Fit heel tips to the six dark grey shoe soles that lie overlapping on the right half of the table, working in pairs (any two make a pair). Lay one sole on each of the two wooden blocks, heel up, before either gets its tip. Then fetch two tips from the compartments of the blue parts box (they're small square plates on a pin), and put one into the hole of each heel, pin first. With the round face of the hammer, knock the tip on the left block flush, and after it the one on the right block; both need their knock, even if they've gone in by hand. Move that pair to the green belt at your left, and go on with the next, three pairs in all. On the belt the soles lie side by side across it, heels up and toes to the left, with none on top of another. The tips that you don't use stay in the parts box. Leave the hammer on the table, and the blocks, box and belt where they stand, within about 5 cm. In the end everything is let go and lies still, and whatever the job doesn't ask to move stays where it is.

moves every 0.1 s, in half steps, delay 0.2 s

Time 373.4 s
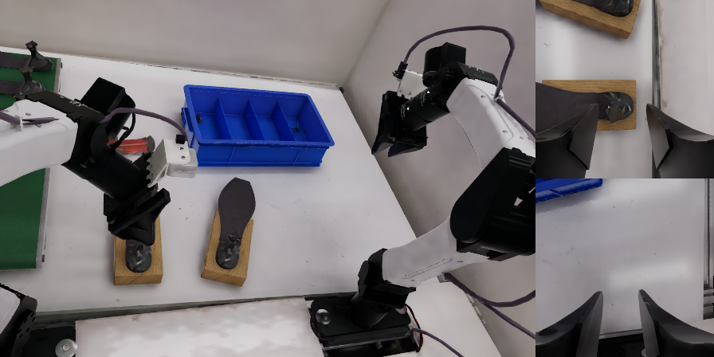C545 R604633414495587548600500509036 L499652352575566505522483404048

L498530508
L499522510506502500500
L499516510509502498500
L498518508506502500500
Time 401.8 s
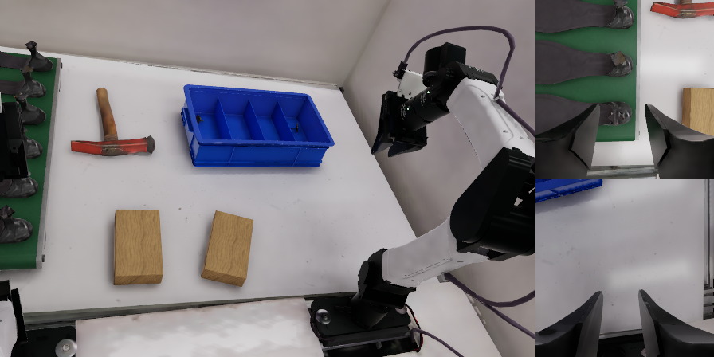C545 R604633414495587548600500509036 L441635357488563577595485527046

L503506488493496496500
L502502492494498499500
L500500494
L497496497
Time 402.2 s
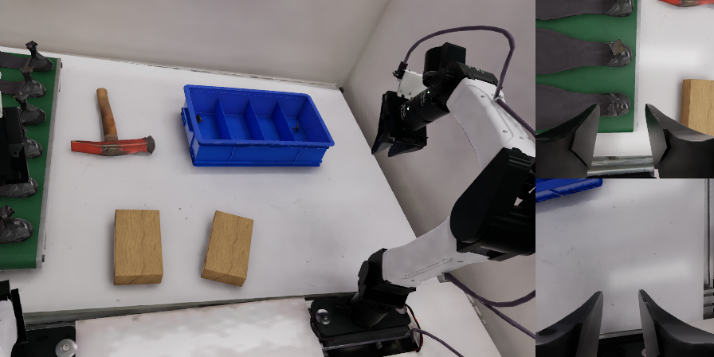C545 R604633414495587548600500509036 L442637356489566575595484528046

L496494499
L496492501
L498494501
hold
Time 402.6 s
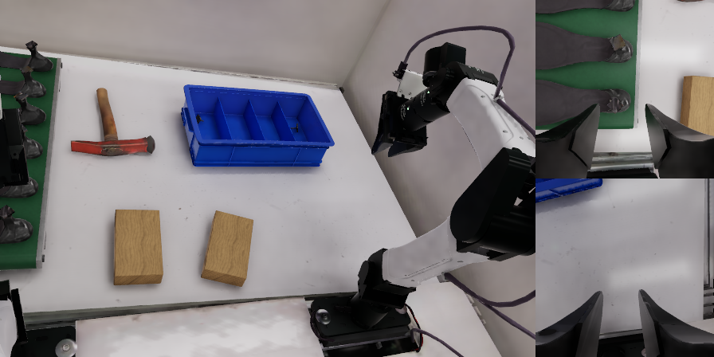C545 R604633414495587548600500509036 L441637355488567573595485529046

hold
hold
hold
hold
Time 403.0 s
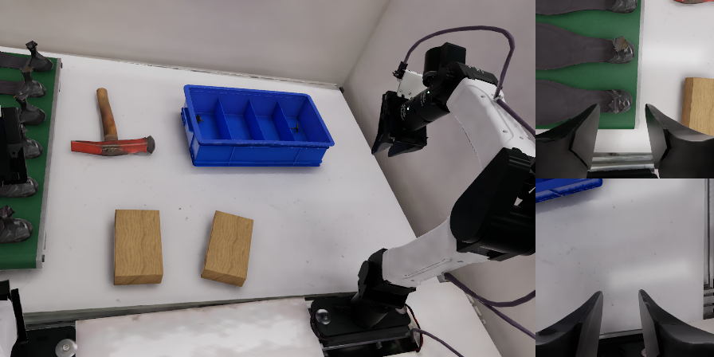C545 R604633414495587548600500509036 L441637355487567573594485529046

hold
hold
hold
hold
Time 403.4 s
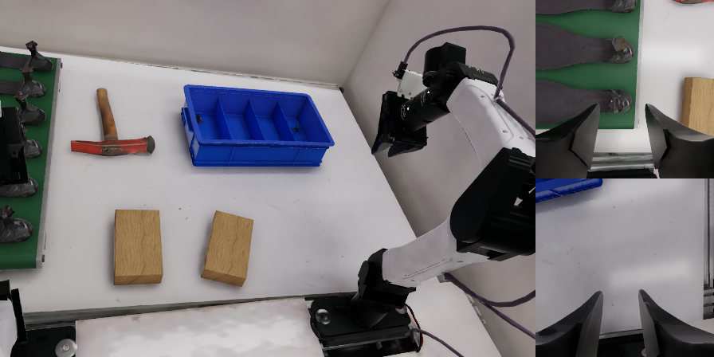C545 R604633414495587548600500509036 L441637355488567573594485529046

hold
hold
hold
hold
